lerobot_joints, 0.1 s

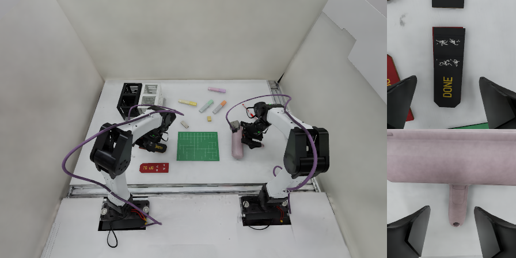R joints -1 98 65 -57 -16 -82, 292 -292 55, 1 27 -96, 99 -14 -3, 62. L joints -31 110 78 -69 -34 -107, 309 208 59, 14 57 -81, 97 -26 -2, 88. Camera -110 19 852, 52 -3 -85, -4 -100 0
{"right_j1.pos": -0.8, "right_j2.pos": 98.0, "right_j3.pos": 65.3, "right_j4.pos": -57.1, "right_j5.pos": -15.7, "right_j6.pos": -81.6, "right_grip.pos": 71, "left_j1.pos": -31.1, "left_j2.pos": 110.1, "left_j3.pos": 78.0, "left_j4.pos": -68.9, "left_j5.pos": -33.8, "left_j6.pos": -107.0, "left_grip.pos": 99}

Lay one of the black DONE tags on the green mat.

{"right_j1.pos": -0.2, "right_j2.pos": 95.8, "right_j3.pos": 68.2, "right_j4.pos": -61.8, "right_j5.pos": -8.7, "right_j6.pos": -80.2, "right_grip.pos": 70, "left_j1.pos": -31.1, "left_j2.pos": 110.1, "left_j3.pos": 78.0, "left_j4.pos": -68.9, "left_j5.pos": -33.8, "left_j6.pos": -107.0, "left_grip.pos": 100}
